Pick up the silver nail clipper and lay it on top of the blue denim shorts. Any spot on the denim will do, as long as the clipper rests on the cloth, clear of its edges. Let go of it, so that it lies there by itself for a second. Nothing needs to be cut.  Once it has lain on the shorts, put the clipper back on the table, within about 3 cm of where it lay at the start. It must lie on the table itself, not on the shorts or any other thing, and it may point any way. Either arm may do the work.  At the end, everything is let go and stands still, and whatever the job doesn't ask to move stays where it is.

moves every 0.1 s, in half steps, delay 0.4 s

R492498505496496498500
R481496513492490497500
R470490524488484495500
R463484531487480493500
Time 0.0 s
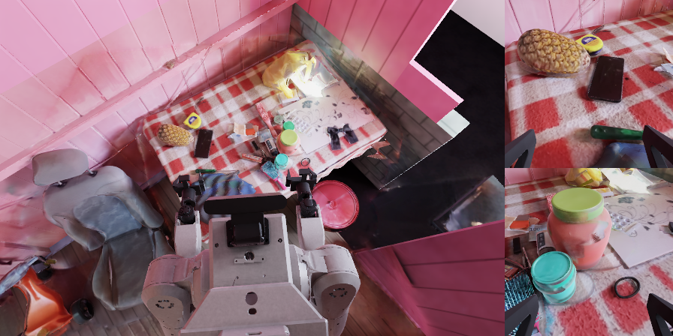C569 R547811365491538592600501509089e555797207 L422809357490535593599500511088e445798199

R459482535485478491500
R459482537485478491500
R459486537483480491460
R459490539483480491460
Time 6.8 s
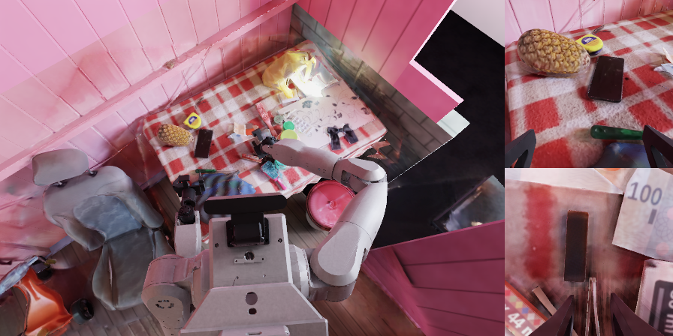C569 R505842402482594530585499552029e600753331 L422809357490535593599500511088e445798199

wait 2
R500500502500500500495
R500500502500500500495
R500500502500500500493
R500500500498500500493
R500500500498500500493
R498500500500500500493
R500500498500500500493
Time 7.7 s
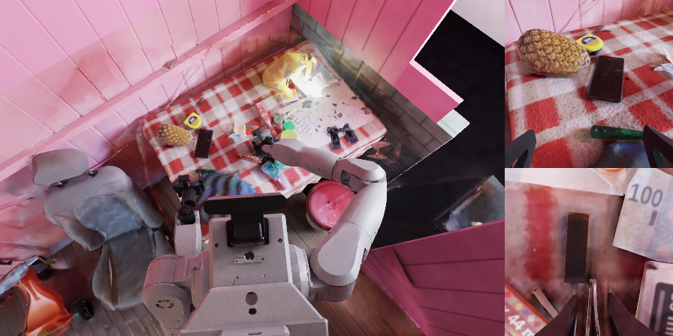C569 R505842402482594530585499552024e600753331 L422809357490535593599500511088e445798199

R500500498500500500495
R500500500500500500495
R500500500500500500495
R500498500500500500495
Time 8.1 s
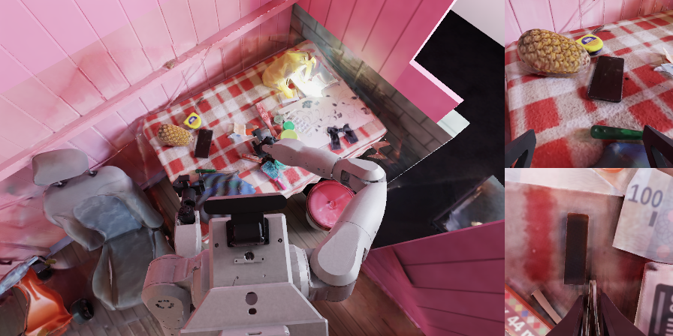C569 R505842402482594530585499552013e599753331 L422809357490535593599500511088e445798199

R500500500500500500495
R502496502500500500506
R500492504
R500484504
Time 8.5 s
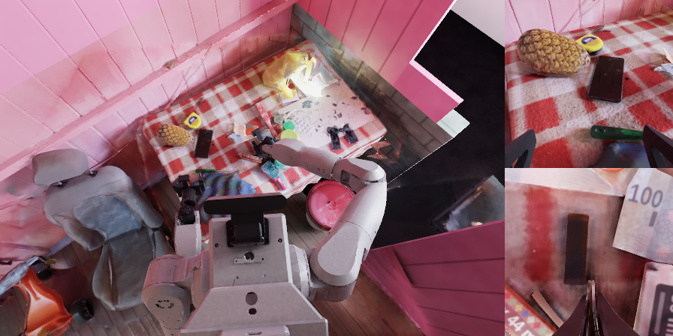C569 R505842402482594530585499552009e599753331 L422809357490535593599500511088e445798199

R500480502
R498464504
R502452506
R498434502502498500500
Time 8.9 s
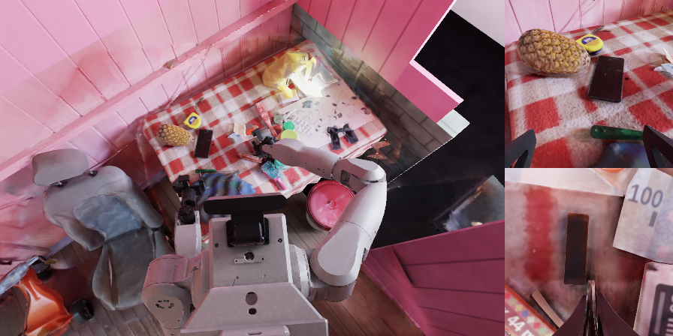C569 R504842402482594530585500552009e600753331 L422809357490535593599500511088e445798199

R492424495502496500500
R476436476500490500500
R461450463500484500500
R457466456500482500500e499474516
